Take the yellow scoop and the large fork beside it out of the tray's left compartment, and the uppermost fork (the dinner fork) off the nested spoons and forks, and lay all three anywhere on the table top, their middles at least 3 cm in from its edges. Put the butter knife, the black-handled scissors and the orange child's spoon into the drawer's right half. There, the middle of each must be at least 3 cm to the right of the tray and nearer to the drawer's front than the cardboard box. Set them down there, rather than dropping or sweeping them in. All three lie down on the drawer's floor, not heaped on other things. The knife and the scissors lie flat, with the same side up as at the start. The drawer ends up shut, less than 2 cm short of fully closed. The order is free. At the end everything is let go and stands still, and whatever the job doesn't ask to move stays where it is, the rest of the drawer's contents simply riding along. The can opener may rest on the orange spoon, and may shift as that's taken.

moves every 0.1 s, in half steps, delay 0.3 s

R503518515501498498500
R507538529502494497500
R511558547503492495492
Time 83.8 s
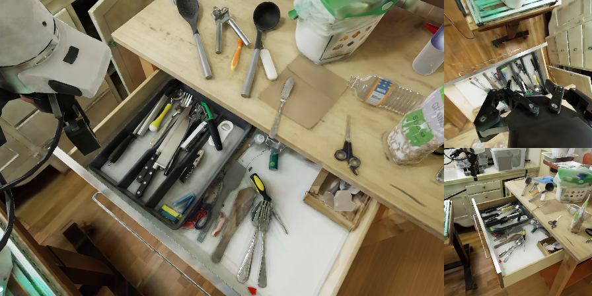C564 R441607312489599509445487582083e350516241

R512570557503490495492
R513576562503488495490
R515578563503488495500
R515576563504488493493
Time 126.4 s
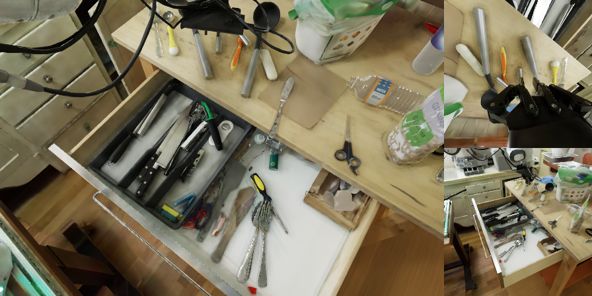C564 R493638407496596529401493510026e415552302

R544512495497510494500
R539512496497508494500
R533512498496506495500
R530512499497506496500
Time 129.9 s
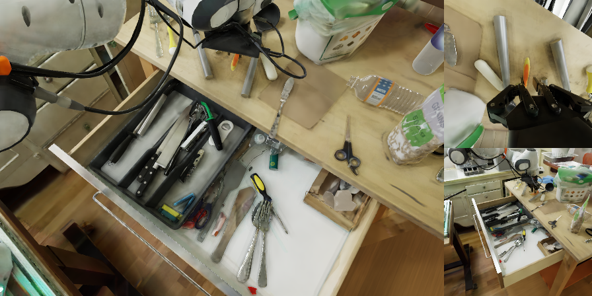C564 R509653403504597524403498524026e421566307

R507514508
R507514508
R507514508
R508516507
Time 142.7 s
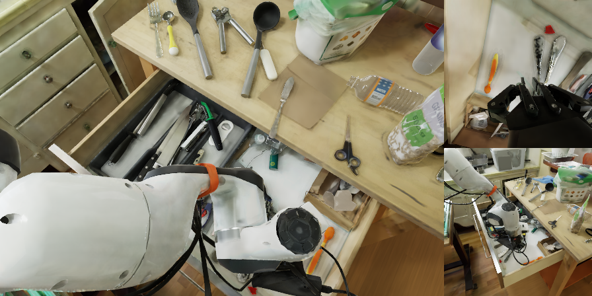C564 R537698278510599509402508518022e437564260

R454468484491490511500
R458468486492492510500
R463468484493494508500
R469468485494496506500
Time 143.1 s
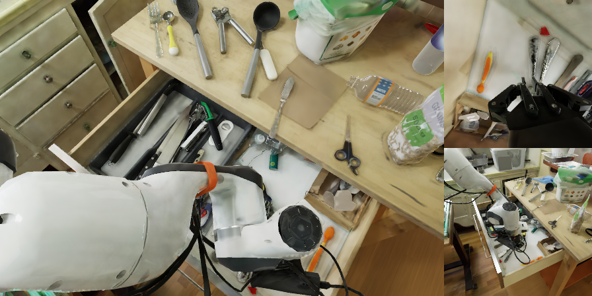C564 R533698279504600508401503512019e437563260

R473468483493498505500
R474466481494498503500
R476466482494498503500
R476466482494498503500
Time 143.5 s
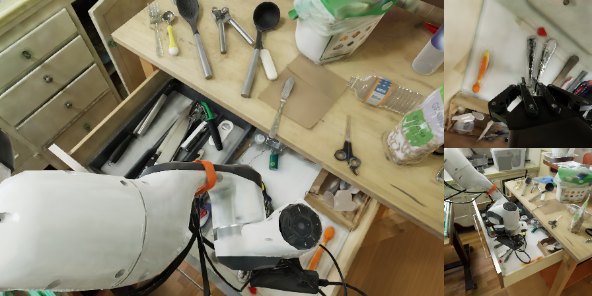C564 R531698279502600508400501509019e436563260

R479468484494500503500
R483474489
R490484494
R497494498
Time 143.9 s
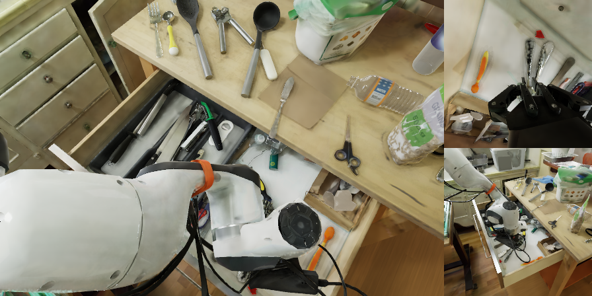C564 R530697278501600507400500508019e436561260

hold
R504508500
R506508501
R507506499
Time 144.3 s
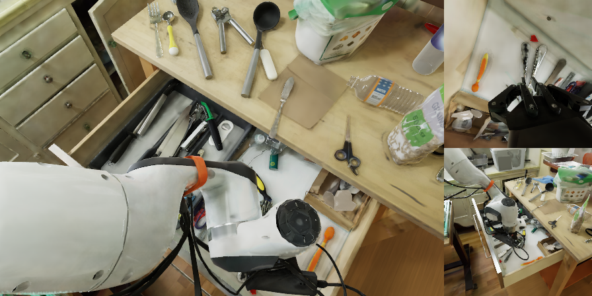C564 R527693277500600505400500508019e434557259

R507506499
R507506499
R507506499
R509506500
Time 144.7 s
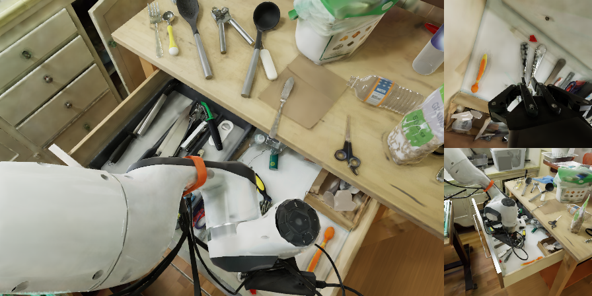C564 R527693277500600505400499509019e434557259

R509506500
R508506502
R508504502
R508502502
R508502502
R506500501
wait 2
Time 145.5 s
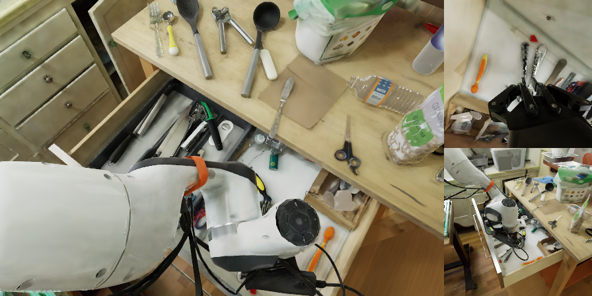C564 R527694277500600505400499508019e434558260

hold
hold
R501516503
R503530506
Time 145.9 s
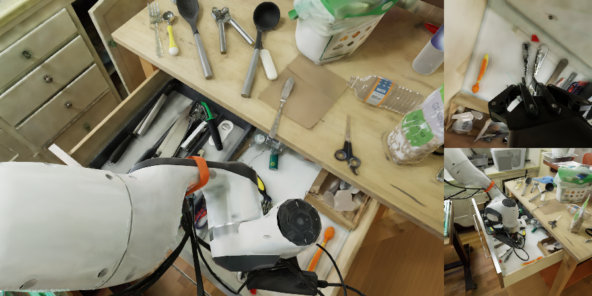C564 R528694277500600505400500508019e434559260

R505532507
R505536507
R505534503
R504526500
R504522500
R504518500
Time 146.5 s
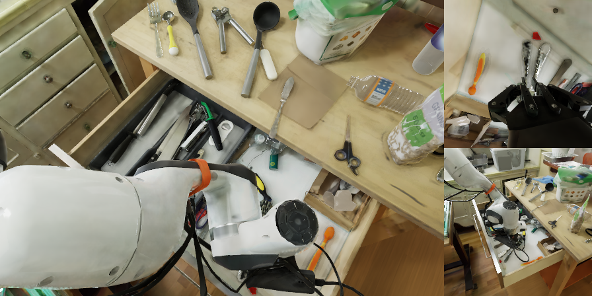C564 R528698278500600505400499508019e436561260

R504512500
R504510500
R504510500
R503510499
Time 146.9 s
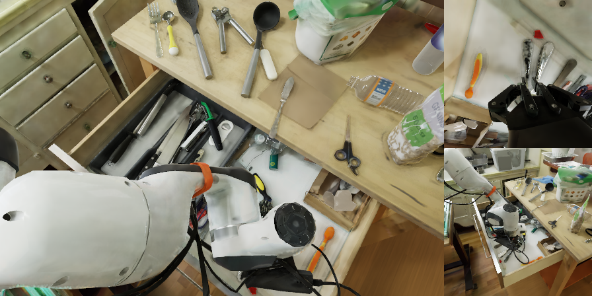C564 R528702278500600505400499508019e437564260

R503512499
R503512499
R503512499
R502508501
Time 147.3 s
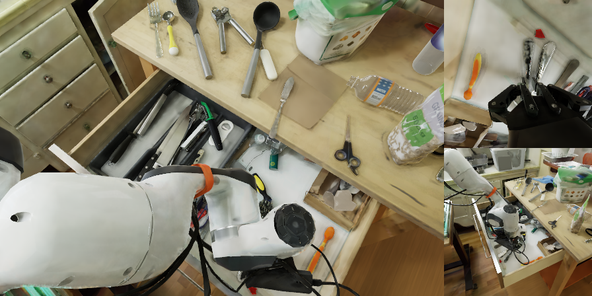C564 R528703278500600505400499509019e437565261

R502504501
R503502499498500499481
R503500499498500499481
R503500499498500499484
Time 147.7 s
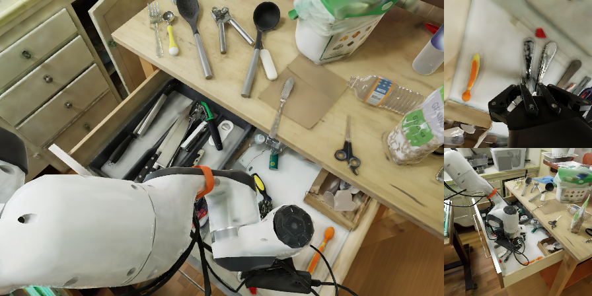C564 R528705278500600505400499509019e438566261

R502500501500500500493
R502500501500500500493
R500500500500500500493
hold
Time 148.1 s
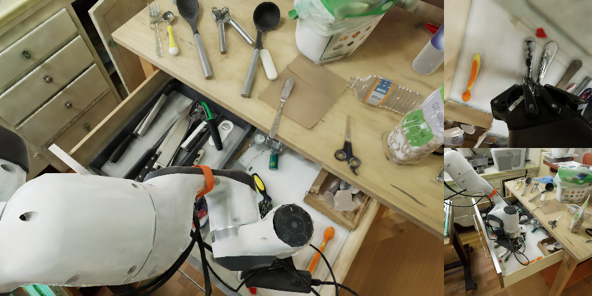C564 R528705278500600504400500508007e438566261

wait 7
R500488500
R500476500
R499462502
R496450503
R489412512
R481378522
R465354538
R451342548
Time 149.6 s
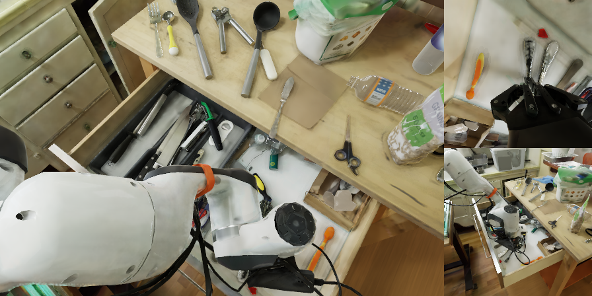C564 R530704278501600504400501509007e438566261

R434348562499496506493
R420358570501494507493
R412372580501492507493
R408384584499490506493
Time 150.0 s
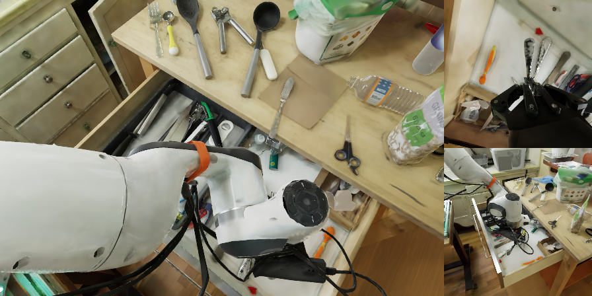C564 R532688282503600504400503509007e434557262

R406390587499490506493
R406394587499490506493
R408396588499490506493
R410398588500492504493
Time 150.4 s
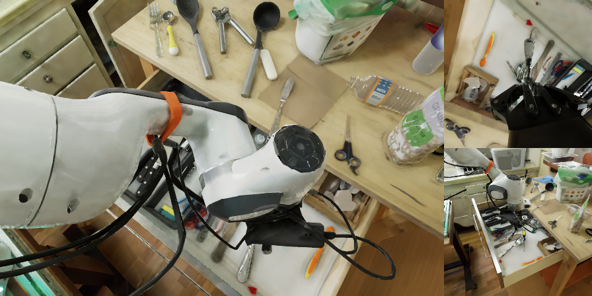C564 R526668296502600504400502504007e424544266

R414412581500492504493
R420426574500492504493
R426438564500494504493
R430448564499494506493
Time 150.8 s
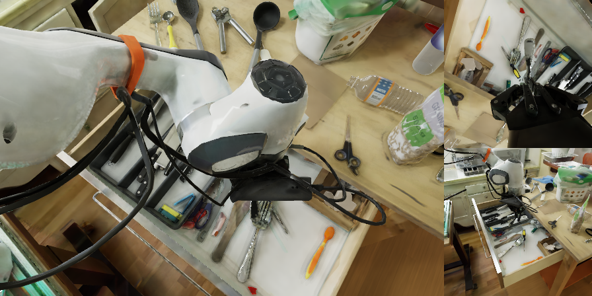C564 R518656310502600504400502500007e417537270

R432452565497494505493
R434456566497494505493
R435458572498494503493
R439460573498494503493
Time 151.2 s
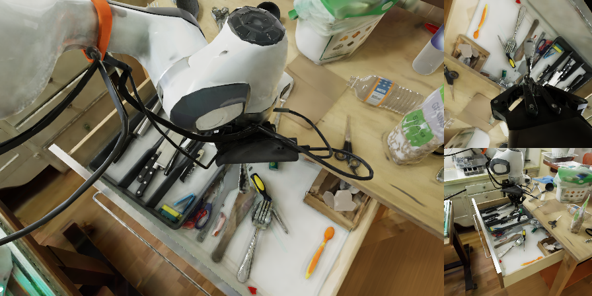C564 R511647322502600504400502496007e412532273

R442462571498494503493
R446466573498494503493
R449470575498494503493
R452472574496494503493
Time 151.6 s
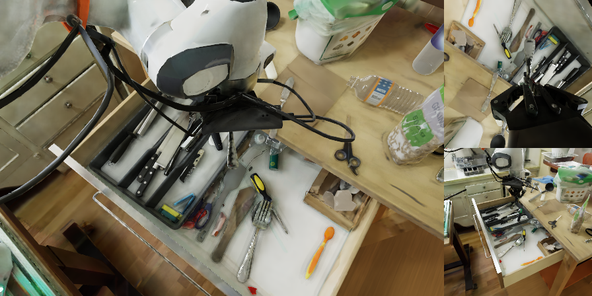C564 R504642336501600504400501493007e408531277

R453478577496494503493
R455482580496496503493
R458488580497496505493
R461494583497496505493
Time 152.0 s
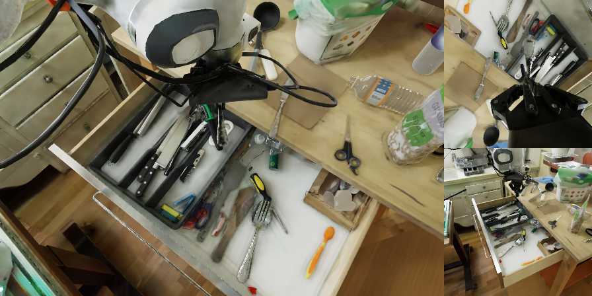C564 R498639347501600504400502491007e407531280

R464498585497494505493
R466500586498494503493
R467502589498494503493
R466500591497494505493
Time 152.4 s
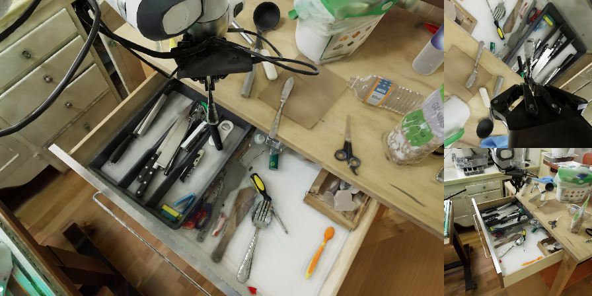C564 R491637361502600503401502489007e406532284

R468500587497494505493
R467498589497496505493
R468498590498496503493
R468498590498496503493
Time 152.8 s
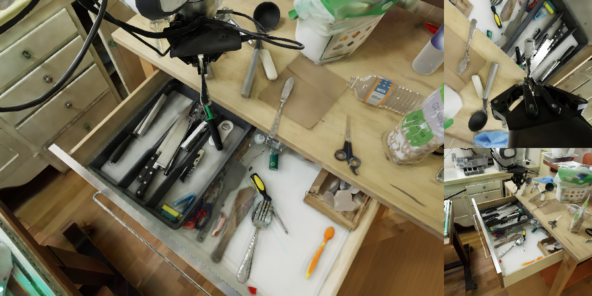C564 R486638374501600503401502486007e407535290

R467498592498494503493
R467498592497494505493
R468498590497494505493
R467502592498494503493
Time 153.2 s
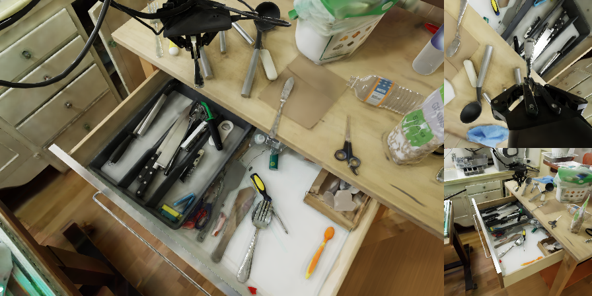C564 R482638386501600503401502485007e408539295

R468506594498494503493
R470508591498494503493
R473518581498496503493
R479528571
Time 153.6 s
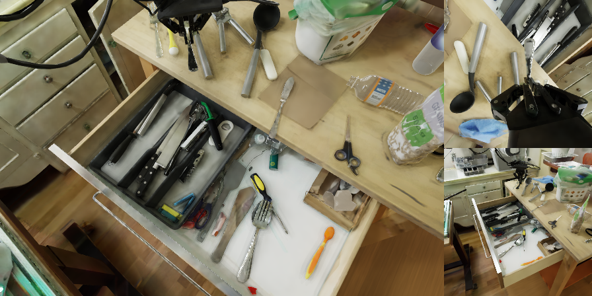C564 R476639401501600502402502482007e408546303

R487542552
R491550536
R497540521
R499534513
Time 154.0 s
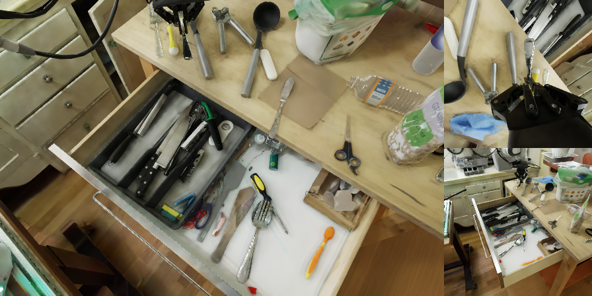C564 R472641411501600502402502480007e408553310

R501526510
R500522512
R500520512
R500512512
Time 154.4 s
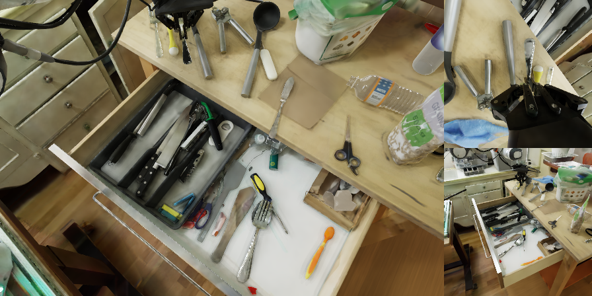C564 R471650415500600501402500480007e410559314

R500510512
R501510510
R501510510
R502510508
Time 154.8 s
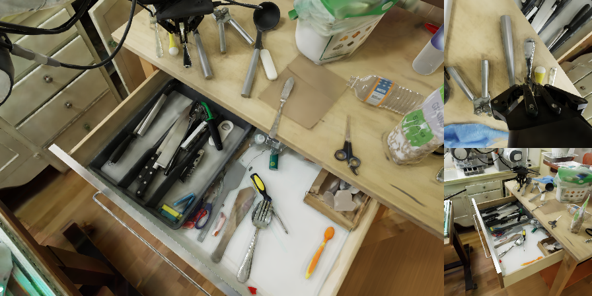C564 R471654416499600501402499480007e410561315

R502512508
R502506508
R501502507
R501496507
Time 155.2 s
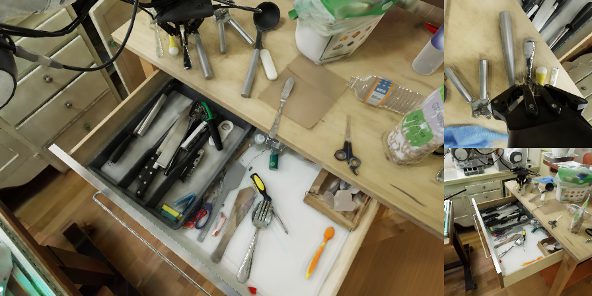C564 R471655416499600501402500480007e410562315

R501494507
R501494507
R502494505
R502496505
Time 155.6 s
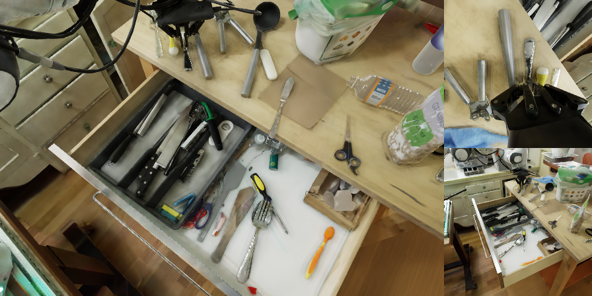C564 R471657416499600501402499480007e411563315

R501498503
hold
hold
hold
hold
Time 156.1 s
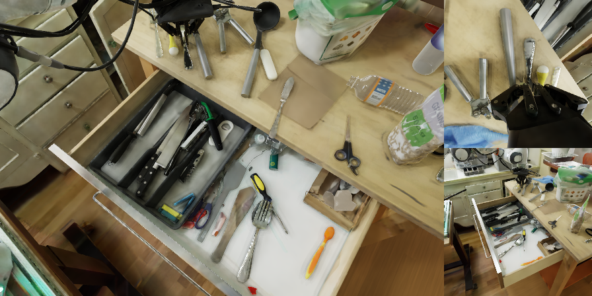C564 R471656417500600501402500480007e410563316

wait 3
R497498501501498503514
R497498501501498503513
R497498501501498503513
R497500501501500503505
hold
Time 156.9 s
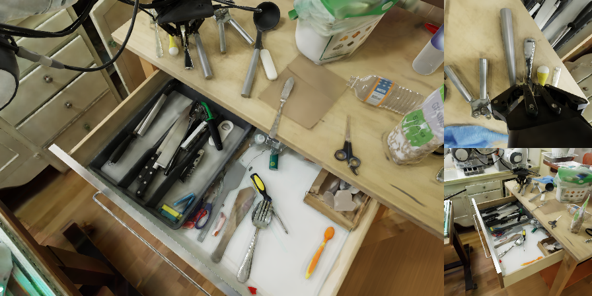C564 R471656417500600501402501480011e410563316

hold
hold
hold
hold
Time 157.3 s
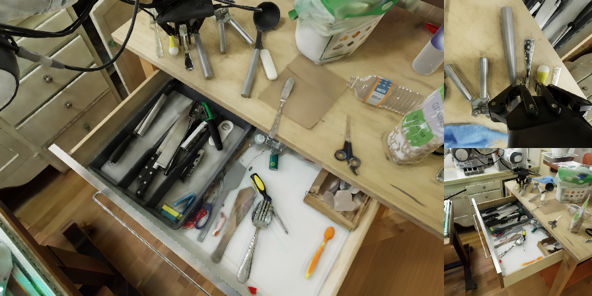C564 R471656417500600502402500479020e410563316

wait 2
R499474497
R499450497
R501424494
R503408490
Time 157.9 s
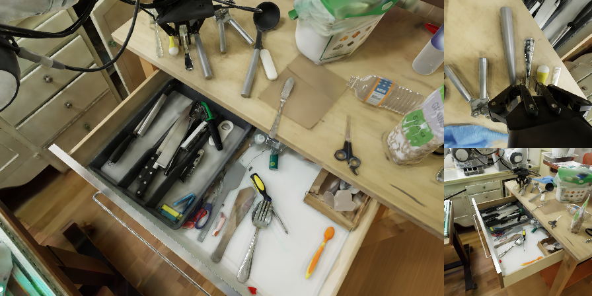C564 R471656417499600502402500480020e410564316

R516414470500504500500
R531426453500510500500
R546454434500514500500
R553478422500516500500
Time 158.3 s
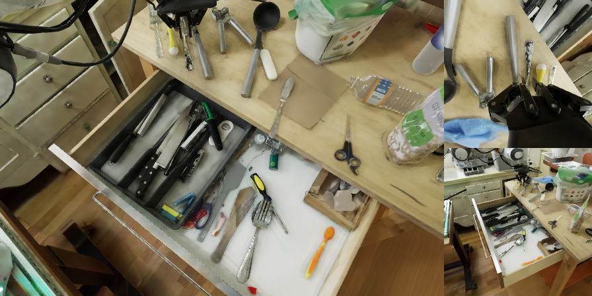C564 R473648417499600502402500480020e410562315

R555496414500516500500
R553502413500516500500
R552502414501516498500
R551500416502516497500
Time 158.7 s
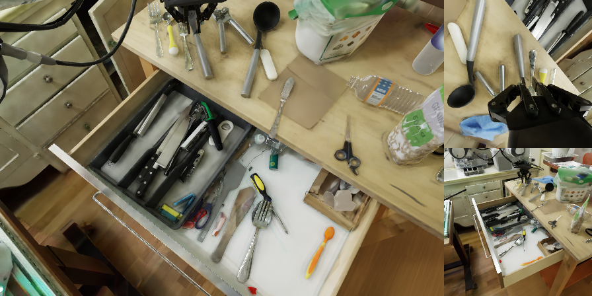C564 R479641412499600503401500485020e412559312

R551498416500518496500
R551496416500518496500
R551496416502518497500
R550496418502518497500
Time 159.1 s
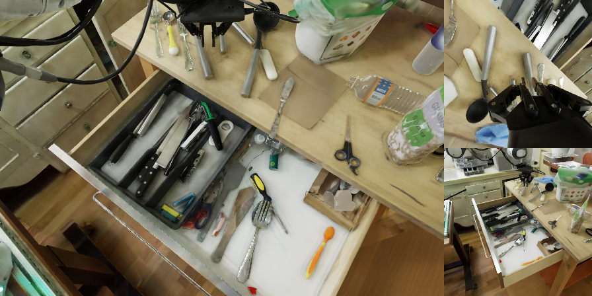C564 R491642399498600504400498495020e415557306

R553498417502518497500
R553498417502518497500
R552498419502518497500
R552498419502516497500
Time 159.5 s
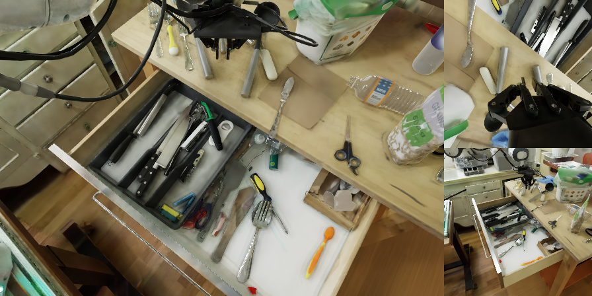C564 R501642388499600505400499504020e418555302

R551498421502516497500
R553498422502516497500
R554498423502518497500
R556498424502518497500
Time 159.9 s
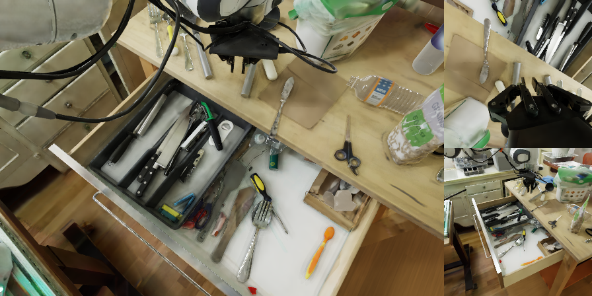C564 R510643378499600506401499511020e420555298

R558498425502518497500
R559498430503516495500
R545498452503512495500
R543500460503512495500
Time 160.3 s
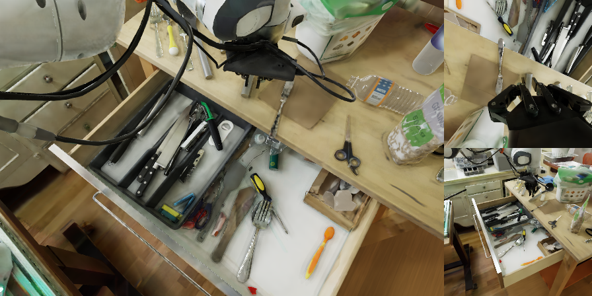C564 R520643365500600506402498521020e423555293

R539502467502510497500
R540502469502510497500
R535504474502510497500
R531506476502508497500
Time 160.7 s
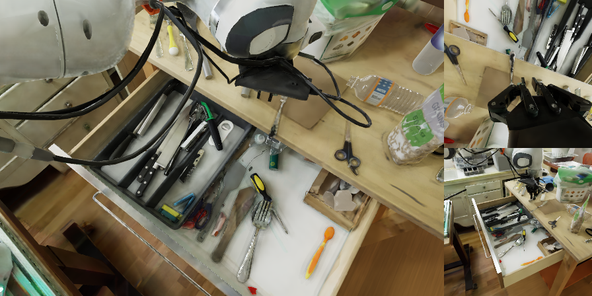C564 R526643357500600507404498527020e425555290

R528506479501508498500
R526504482501506498500
R523504483499506497500
R520504484
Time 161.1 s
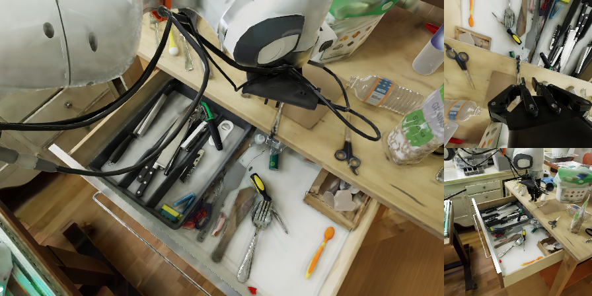C564 R530643352501600508405499531020e426556289

R519504483498506499500
R519502483
R514502487
R510502490
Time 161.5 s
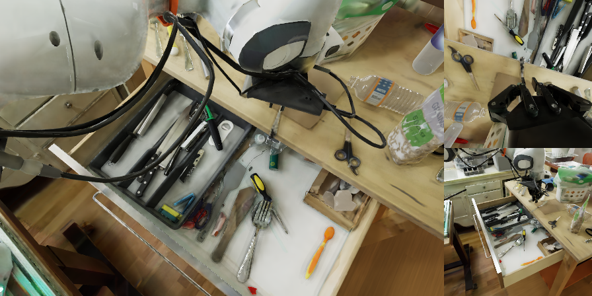C564 R533643350502600508405499532020e427558288

R506502494
R505502496
R503502495
R503502495
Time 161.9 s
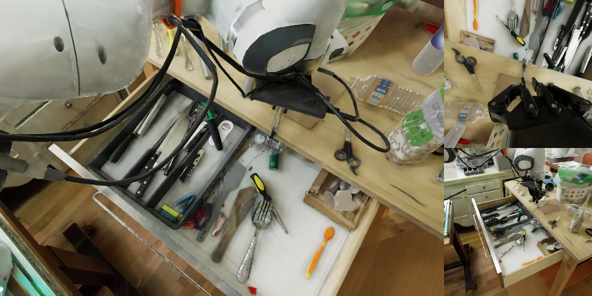C564 R535643349502600508406500533020e428559288

R503502495
R502500497
hold
hold
hold
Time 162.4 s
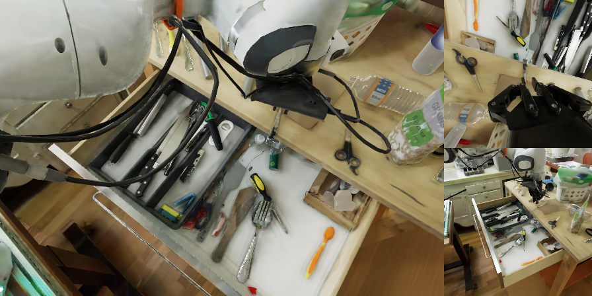C564 R535644348502600508406500534020e428559288

hold
R502522508
R504540514
R506542515
R507548513
R510544510
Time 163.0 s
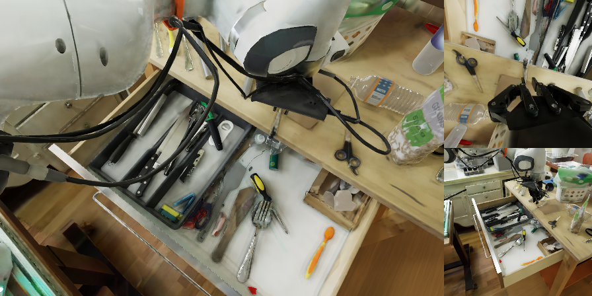C564 R535644348502600508406500534020e428559288

R511536509
R512530507
R512524507503500495500
R512518507503500495500
